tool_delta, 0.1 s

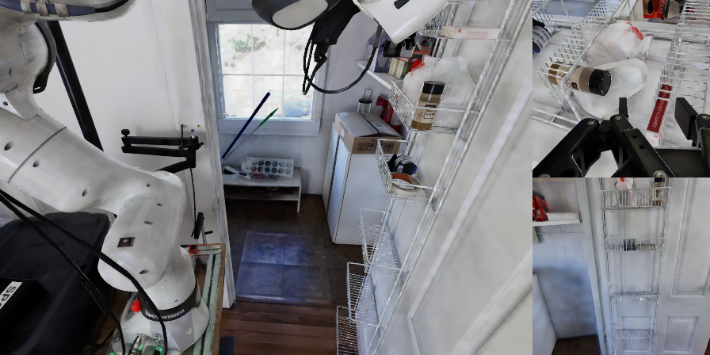R 271 26 533, 66 38 65, 20 -92 33, 49. Camera 661, 1 53 85, 100 -1 0

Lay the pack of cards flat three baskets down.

R476491491483498501499
